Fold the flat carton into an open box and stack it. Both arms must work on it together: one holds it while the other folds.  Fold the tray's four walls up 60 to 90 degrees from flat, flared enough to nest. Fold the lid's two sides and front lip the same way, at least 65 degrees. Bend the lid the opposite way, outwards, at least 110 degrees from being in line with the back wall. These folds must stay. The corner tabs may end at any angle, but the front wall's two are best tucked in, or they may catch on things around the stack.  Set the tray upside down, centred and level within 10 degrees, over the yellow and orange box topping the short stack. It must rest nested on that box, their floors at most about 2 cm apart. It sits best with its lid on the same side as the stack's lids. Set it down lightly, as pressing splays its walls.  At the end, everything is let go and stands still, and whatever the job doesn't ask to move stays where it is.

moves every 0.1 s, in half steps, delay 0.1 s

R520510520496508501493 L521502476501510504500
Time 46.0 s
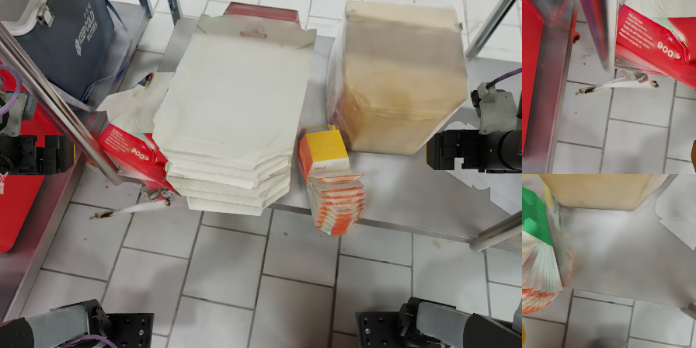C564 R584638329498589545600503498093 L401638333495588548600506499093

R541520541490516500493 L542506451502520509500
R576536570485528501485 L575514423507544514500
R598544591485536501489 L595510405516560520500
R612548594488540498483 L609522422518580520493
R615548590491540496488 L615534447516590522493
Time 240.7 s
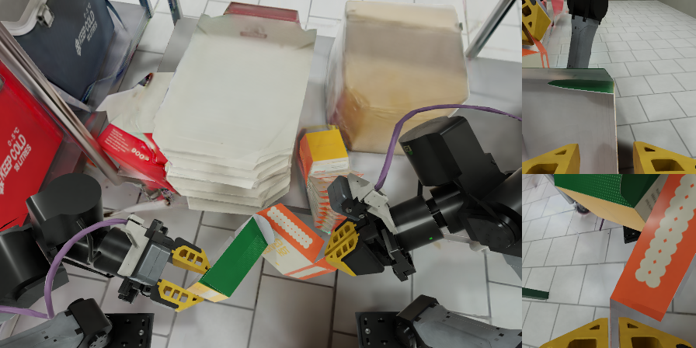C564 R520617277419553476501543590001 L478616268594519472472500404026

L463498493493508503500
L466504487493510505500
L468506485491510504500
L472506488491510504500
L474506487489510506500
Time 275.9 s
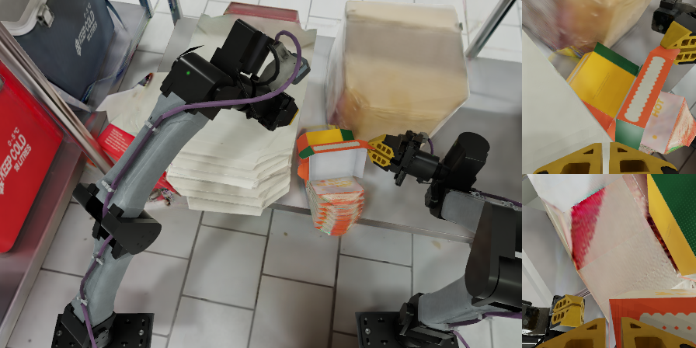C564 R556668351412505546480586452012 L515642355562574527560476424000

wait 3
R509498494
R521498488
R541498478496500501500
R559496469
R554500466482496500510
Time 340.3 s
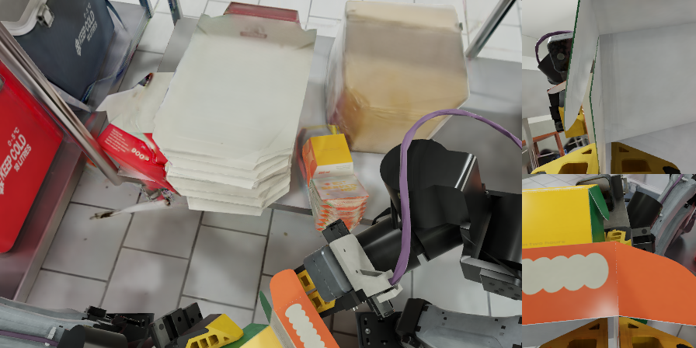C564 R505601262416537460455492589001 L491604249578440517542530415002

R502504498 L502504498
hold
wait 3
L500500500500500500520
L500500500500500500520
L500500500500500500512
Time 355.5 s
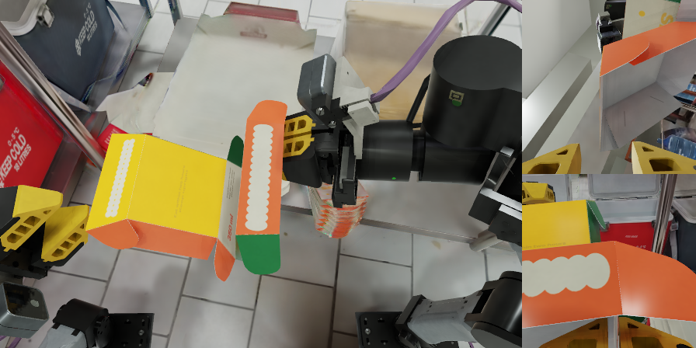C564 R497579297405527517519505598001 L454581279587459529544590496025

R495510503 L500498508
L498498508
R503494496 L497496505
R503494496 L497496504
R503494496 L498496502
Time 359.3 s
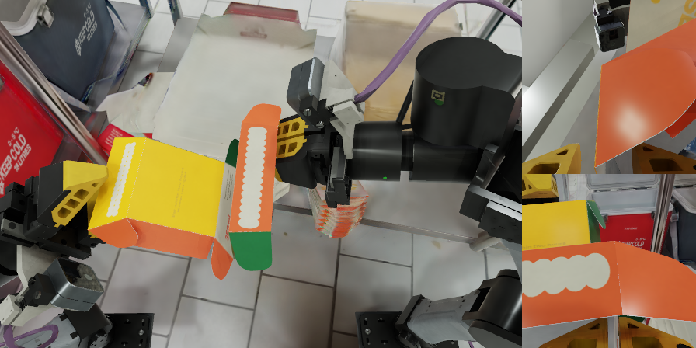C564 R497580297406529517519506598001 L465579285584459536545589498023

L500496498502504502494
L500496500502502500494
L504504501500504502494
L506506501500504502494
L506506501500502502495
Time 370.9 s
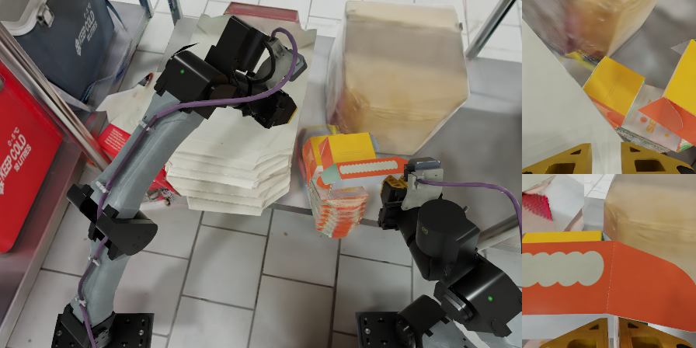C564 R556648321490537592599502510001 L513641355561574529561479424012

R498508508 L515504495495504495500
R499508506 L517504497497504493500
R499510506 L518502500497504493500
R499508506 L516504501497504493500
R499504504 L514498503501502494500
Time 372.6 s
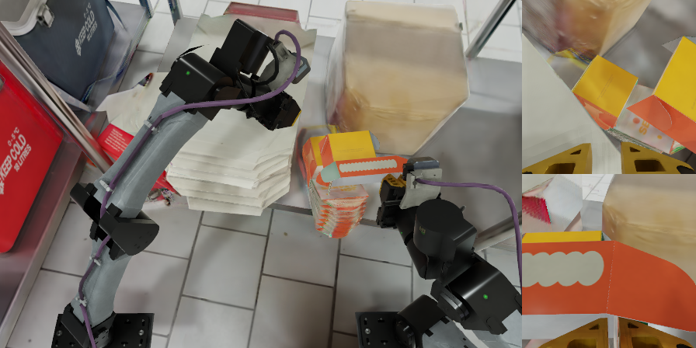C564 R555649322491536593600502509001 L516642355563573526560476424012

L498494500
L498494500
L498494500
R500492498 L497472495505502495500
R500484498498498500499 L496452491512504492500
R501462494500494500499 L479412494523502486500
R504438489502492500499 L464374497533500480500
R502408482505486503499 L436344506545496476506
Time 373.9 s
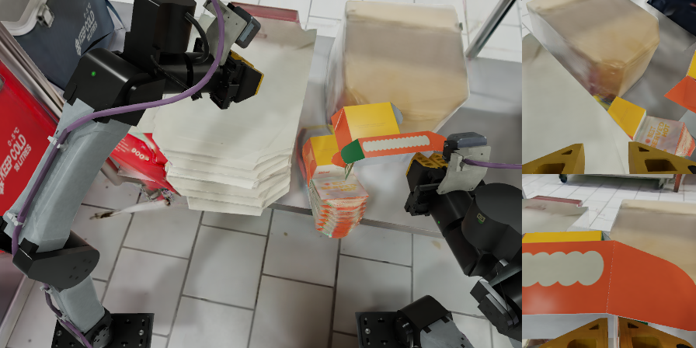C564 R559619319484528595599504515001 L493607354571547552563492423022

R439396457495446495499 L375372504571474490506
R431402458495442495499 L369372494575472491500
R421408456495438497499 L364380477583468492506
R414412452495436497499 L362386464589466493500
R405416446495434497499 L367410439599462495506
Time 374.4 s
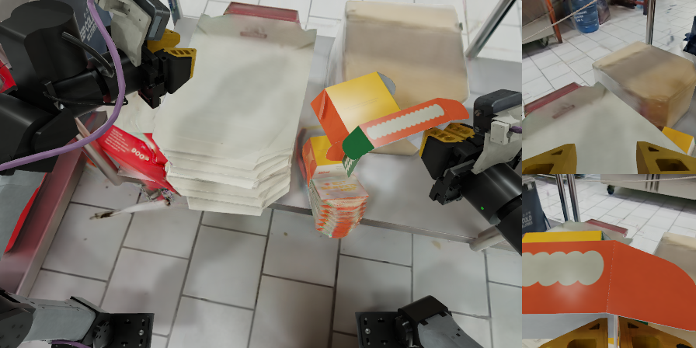C564 R549594315459526587591503542001 L468590346564518575573516434031

R398420439497434495499 L373422422607460495500
R387436433497434495499 L399462402612464492505
R386450428497438495499 L422484391616470489500
R386470428497444495499 L455508387609478485506
R391482433499452496499 L474516383602486482500
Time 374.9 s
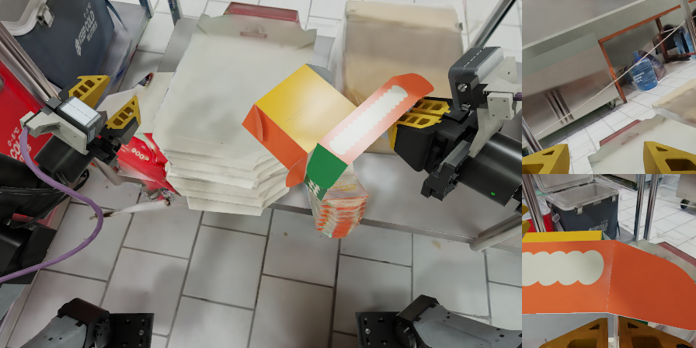C564 R527577305427525563566502575001 L451599326552471580582544463040

R401492444501462496499 L492508376591496475505
R409490453501468496499 L491506372583500472500
R426486461502476498499 L491490370572506465505
R438480463504478503499 L491484370565510462500
R457486469504482503499 L498456385553514462500
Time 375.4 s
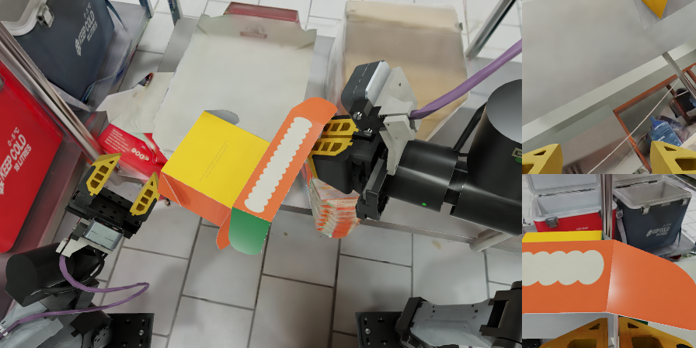C564 R505577296414528543545501589001 L457610301556435552583548472047

R466486475504486503499 L503438405544514462500
R475484481504488503499 L510428441529510469500
R481482482503490505499 L518432469517506477500
R492488488504494503499 L513430486512500480505
R498492487502494502499 L511436496507498483505
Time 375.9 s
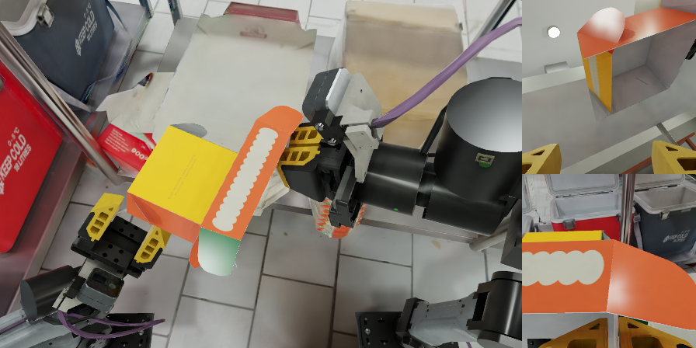C564 R500576294412528538540501592001 L461601284551418527585542467050

R502490490 L507462507500494490500
R502490490 L504480513497492493500
R502490490 L501490516495492497500
R502492490 L502492519495492497500
R500494492 L502492519493492496500
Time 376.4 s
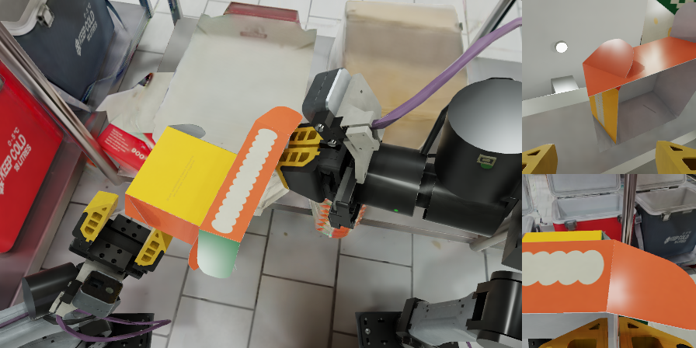C564 R500575294412527538540501592001 L462597283548416524586540468052

R500498492 L502494519492492498500
R499498494 L501494515494494499500
R499502494 L504498513496496501500
R499502496 L506502509
R499502496 L507504507
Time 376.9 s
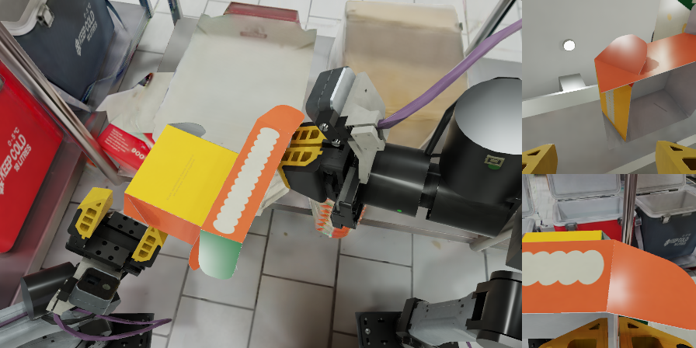C564 R500575294411526538539500592001 L461595284545414526588537470052

R499502496 L507506505
L507504504
L505504503
L504502503
L502502500
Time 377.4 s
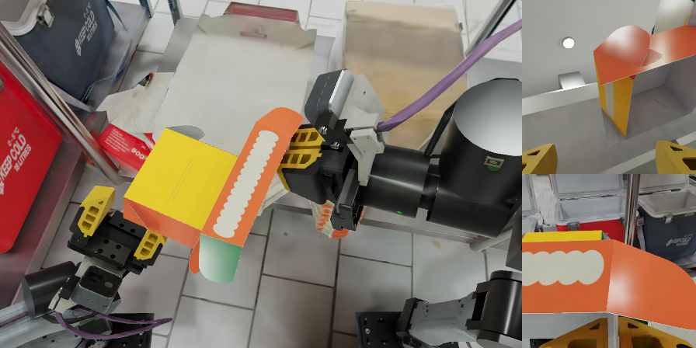C564 R500575293411527537539500592001 L462596285546415527588537470052

hold
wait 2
L504492501498500498500
L509486504495502495500
L515476509493502493500
L520472514489502492500
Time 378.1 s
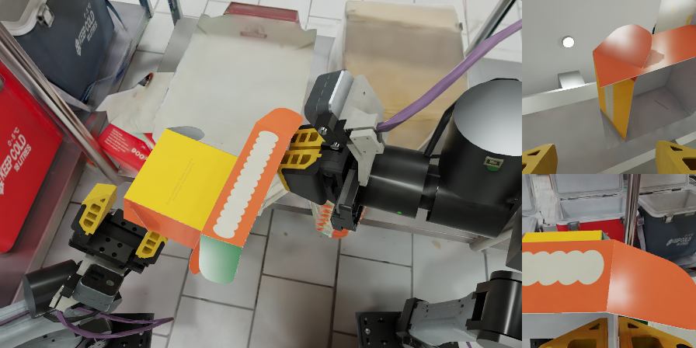C564 R500575293411527537539500592001 L463594286545415528588536469052

L519466516491500492500
L517466516493498495500
L515466515495498495500
L515466515497498495500
L518474514
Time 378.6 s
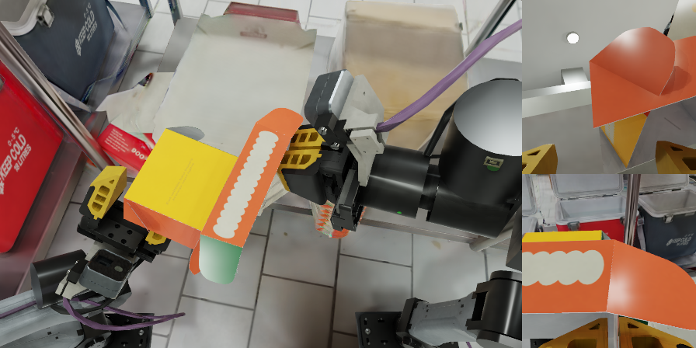C564 R500575293411527537539500592001 L468586289542414530589532467052

L516482511
L509492508498500500495
L503496505498500500495
L501500504498500500494
L499500504500500500494
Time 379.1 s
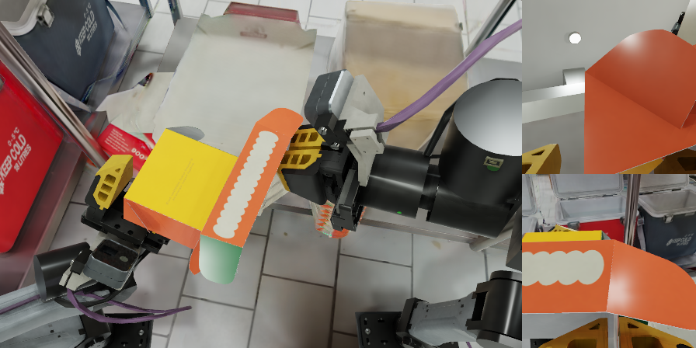C564 R500575293411527537539500592001 L469583290541414531589531468046

L497500504500500500494
L495498503500500500494
L493498503500500500494
L493498503500502500494
L492496500500502500494
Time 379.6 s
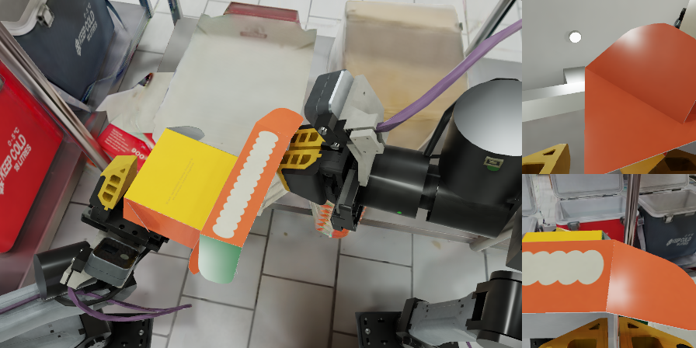C564 R500575293411527537538500592001 L469584291541415532589532469035

L490494498500504498494
L491494494500504498494
L489492492502504498494
L489492492503504496494
L489492492503504496494
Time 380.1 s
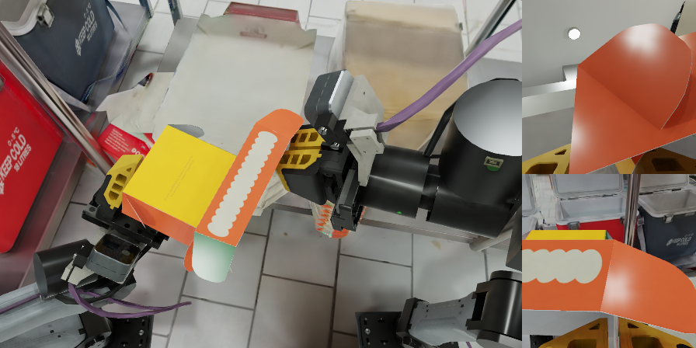C564 R500575293411527537538500592001 L469584292542415533589532468024

L489492492503504496494
L491492492503504496494
L493494495502502498494
L499498496502502500494
L501500496502502500494
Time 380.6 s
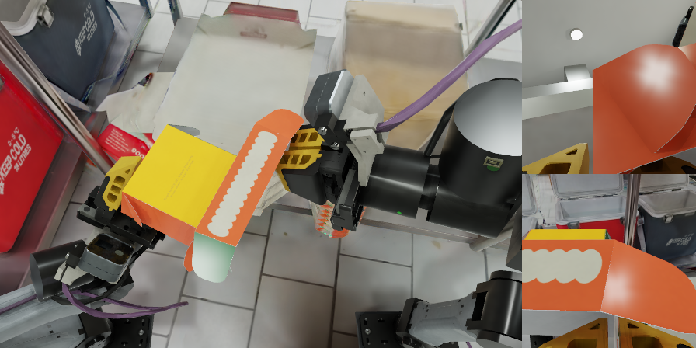C564 R500575293411527537538500592001 L468583291541415532590530468013

L501500496502500500495
L502500498500500500495
L502502498500500500495
hold
hold
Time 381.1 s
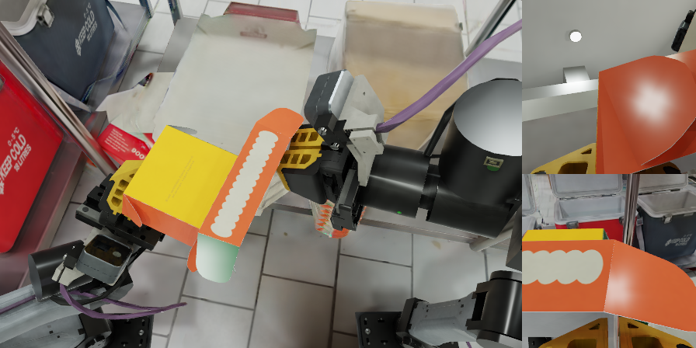C564 R500575293411527538539499592001 L468583291541414531589530467001

hold
L501502504
L501502504
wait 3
L502502502500498502524
L502502500500498502524
L502502500500500500514
hold
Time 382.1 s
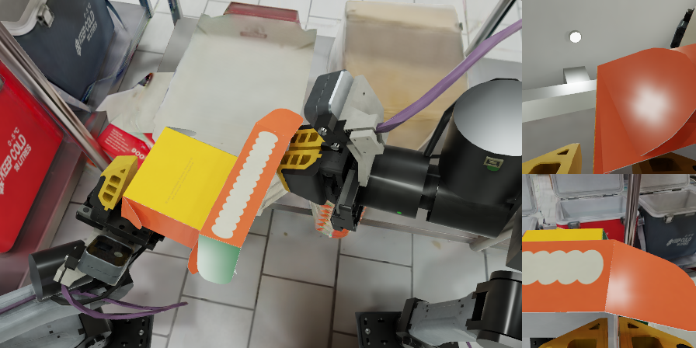C564 R500575293411527537538500592001 L468583291541414531589531468024

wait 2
L493506495
L489512492
L480528488
L473544482
L468550477500500500500
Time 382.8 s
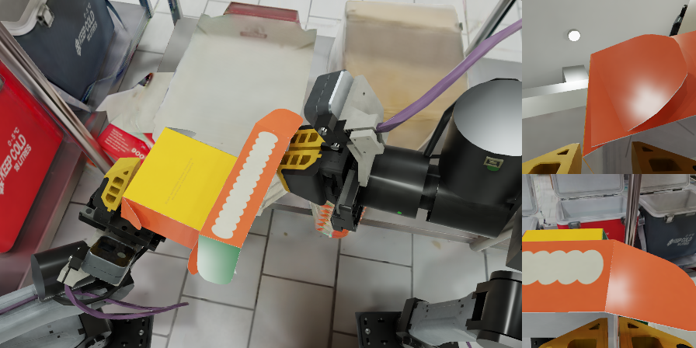C564 R500575293411527537538500592001 L468587291543415532589532468024

L468542477
L471534480500502498500
L477528483
L482526486500500500500
L484524489
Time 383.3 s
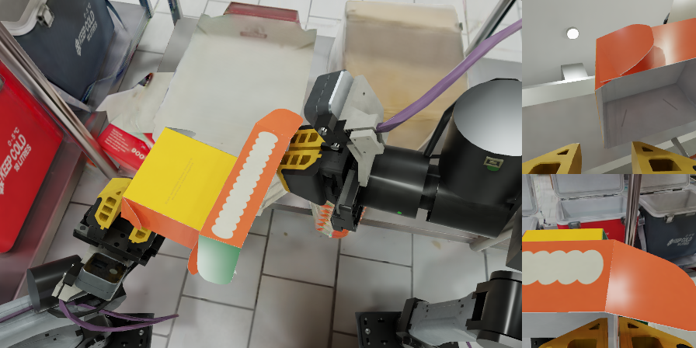C564 R500575293411527537538500592001 L464592288543416532589533467024

L486522489498500500500
L486522489
L486524489498500502500
L487522495
L488518498
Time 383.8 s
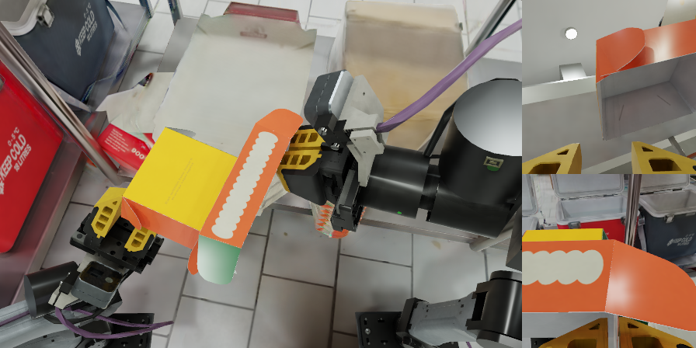C564 R500575293411527537538500592001 L461595286543416532588533467024

L496516501
L499516504
L499516504
L499516504
L500512502
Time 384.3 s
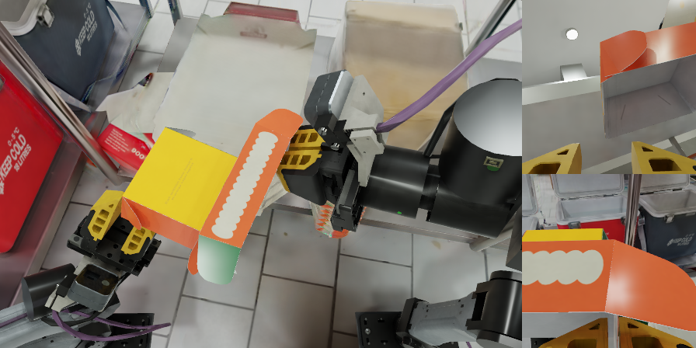C564 R500575293411527537538500592001 L461596286544416532588533467024

L498506502
L498502502
L502504502
L504504503
L504504503
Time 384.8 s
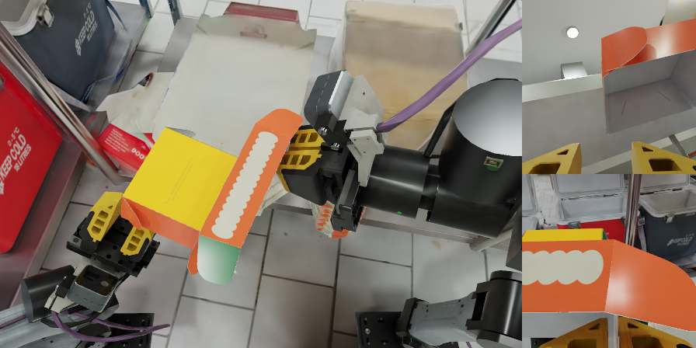C564 R500575293411527537538500592001 L460597286543416533589533467024

L504502501
L504502501
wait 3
R507502504500502500499
R517502507500506500499
R538500516500512500499
R559494522502518502499
R589496534500526502499 L488514500502498500500
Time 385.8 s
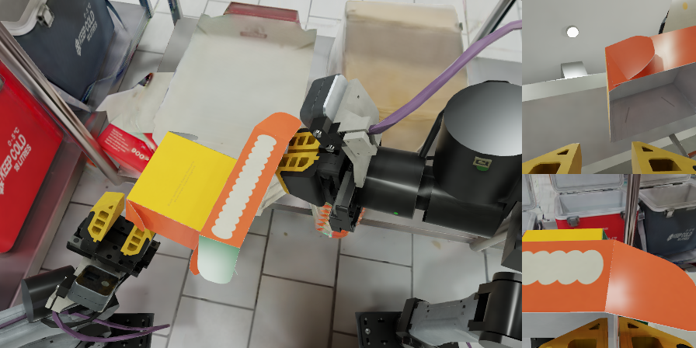C564 R502577294412529539541501591001 L460597286543416533589533467024

R608500540498532502499 L478526500502494500500
R622508545496536501499 L460548504502488502500
R624516543494536499499 L438552502502482500500
R618534540493538496499 L430548533496472509500
R611546536493536496499 L435540560489464516500
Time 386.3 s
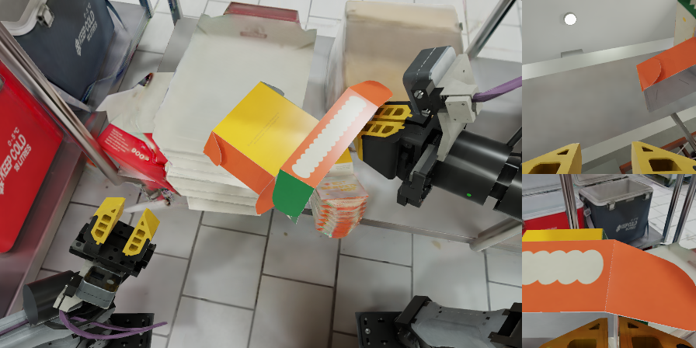C564 R527578305428528563566502575001 L454608289543420541590536476024

R598568532495536497499 L462500607470466527500
R590574530498538500499 L495474636453478533500
R572576527504538501499 L517436652436492534500
R565566531511540504499 L517416648429502527500
R562568537516544503499 L529426651412514521494
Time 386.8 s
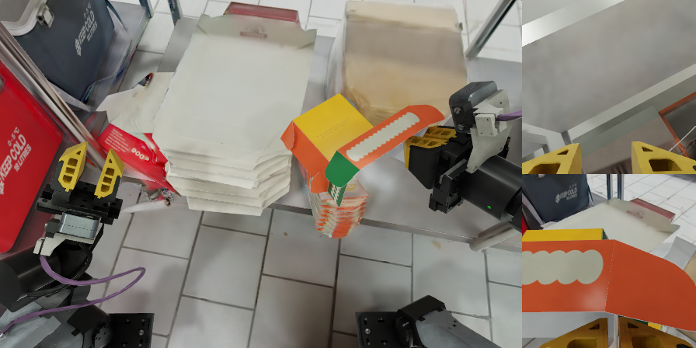C564 R544600310448540576584505555001 L446594314538436567589545492024

R568570546516552503499 L537442652399520516494
R560572547517550505499 L568476648385530512500
R556572546517550505499 L595506639378538508500
R540576545517544505499 L627558611378544506500
R529572538519538506499 L644594586383546505500
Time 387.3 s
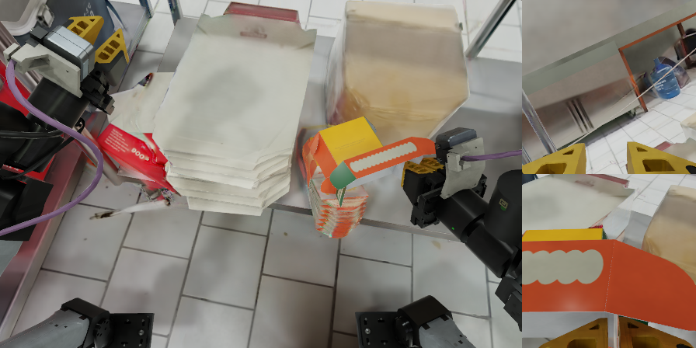C564 R553626315470541586595502532001 L458578348550488586583536457019

R518564534521532508499 L655620543395544504500
R516556534520528510499 L653614518407540504500
R512540531520526510499 L646614496420536504495
R511530529518522510499 L641608487428532504495
R507512524518520510499 L631616475434528505500
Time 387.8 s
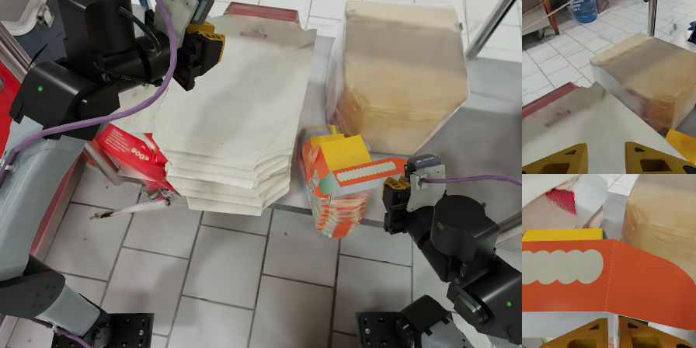C564 R553647318480541589597500522001 L489601358567538564567507426014

R510504520516518509499 L626618470438524506500
R509492516516516509499 L611622465443520509500
R509488514515514509499 L600620467447518510500
R508480512513510509499 L573610474453512509500
R508478510511510508499 L553598480458506508500
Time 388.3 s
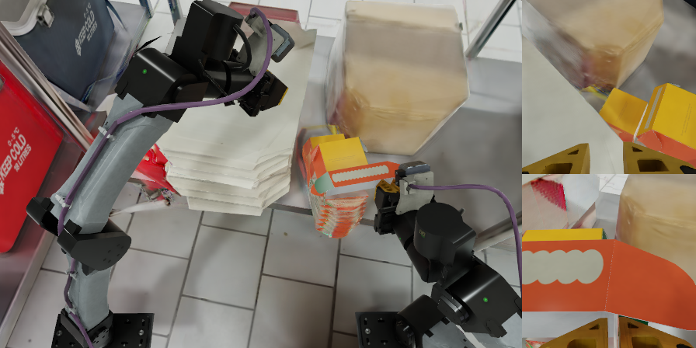C564 R553652320483538591598500518001 L510625355567562541559489420014

R509476508511508506499 L527576489464502505500
R511478508509508506499 L513550496473498501500
R509480506509508506499 L509522498482500496500
R509482506509508506499 L507504497489500492500
R509484506507506505499 L510496500492502490500
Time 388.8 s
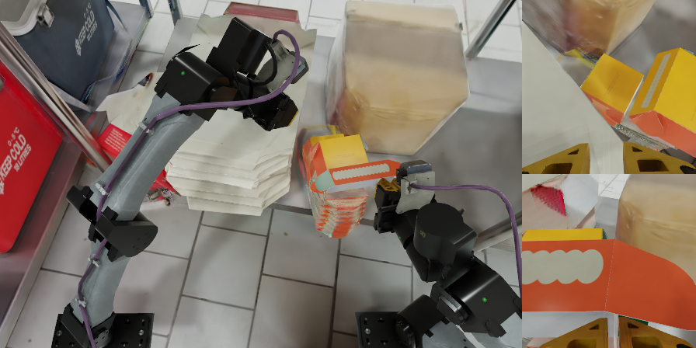C564 R553650321484535592599502516001 L514640354560574530561481423014

R505490503505504503499 L512496500494502491500
R504494503 L514480501498502487500
L514486501496502487500
L512496502496502491500
L509498504497502493500
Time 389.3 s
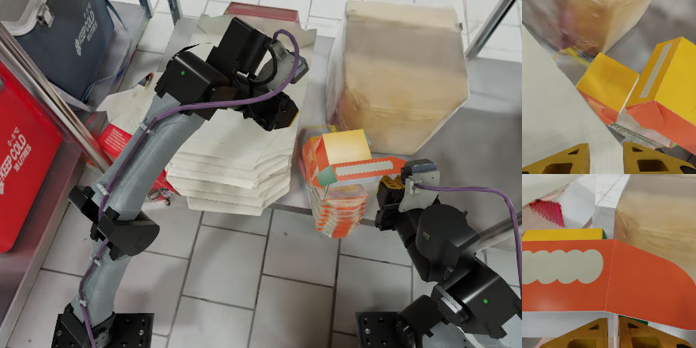C564 R554649321485533593599503515001 L514640353562574527560477423014

L509498506
L505496507
L499494504
L496494501
L496494501
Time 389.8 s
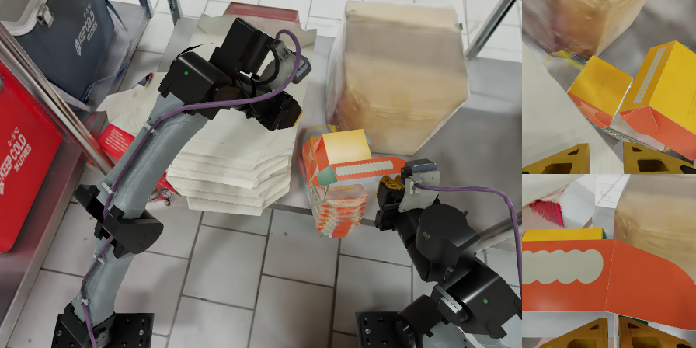C564 R554649321485533593599503515001 L516640354564573526559476423014

L496494501
L498490502
L498488502
L498488500
R498506508 L498488500
R498510518 L498492500
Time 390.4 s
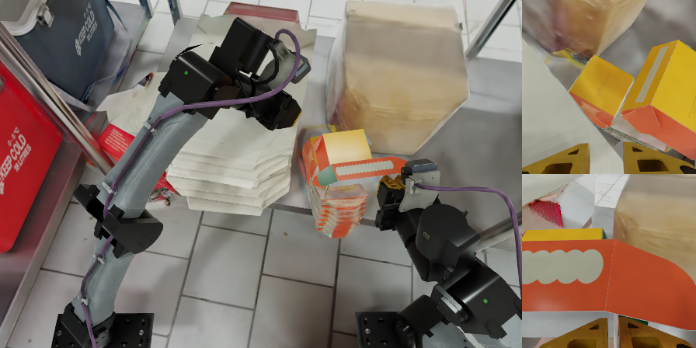C564 R554649321485533593599503515001 L516640354564573526559476423014

R495518536 L498496500
R486524550
R478528561500492500499 L498504500
R475526566502490500499 L498508500
R472522568505488503499 L498510500
